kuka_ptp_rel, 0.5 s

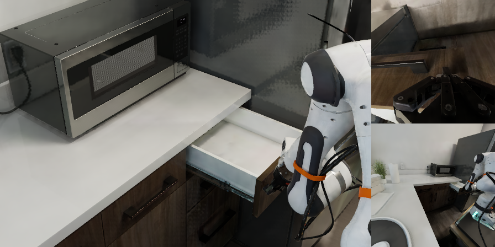R joints -43 34 -13 -142 -30 209 0, 366 -402 -99, 37 -30 -88, 40 90 -14, 0. Camera 65 723 909, 39 -73 -56, -88 -47 0

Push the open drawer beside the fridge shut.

PTP_REL {A1 2.15, A2 3.49, A3 1.24, A4 5.72, A5 2.23, A6 0.53, A7 -1.05}
GRIP(0.5)
